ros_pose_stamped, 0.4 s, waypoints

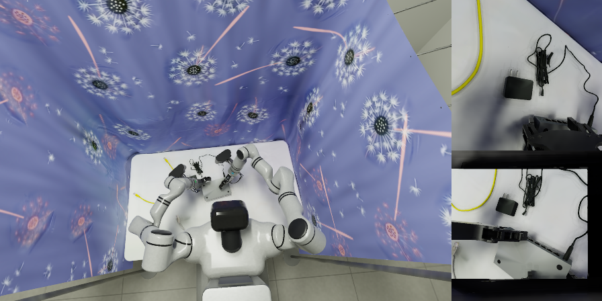R 314 3 48, -18 31 -93, 58 -73 -36, 66. L 329 121 49, 23 -33 -92, 41 -82 40, 65. Camera -23 15 1324, 39 -2 -92, -8 -100 -1
right_pose: {position: {x: 0.3141, y: 0.0028, z: 0.0478}, orientation: {x: -0.929, y: -0.321, z: 0.037, w: 0.179}}
right_gripper: {position: 0.0656}
left_pose: {position: {x: 0.3292, y: 0.1212, z: 0.0491}, orientation: {x: 0.952, y: 0.229, z: 0.075, w: 0.190}}
left_gripper: {position: 0.0652}

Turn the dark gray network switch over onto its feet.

right_pose: {position: {x: 0.2945, y: 0.0102, z: 0.0961}, orientation: {x: -0.886, y: -0.421, z: 0.053, w: 0.186}}
left_pose: {position: {x: 0.3292, y: 0.1124, z: 0.1018}, orientation: {x: 0.960, y: 0.162, z: 0.090, w: 0.212}}
left_gripper: {position: 0.0638}
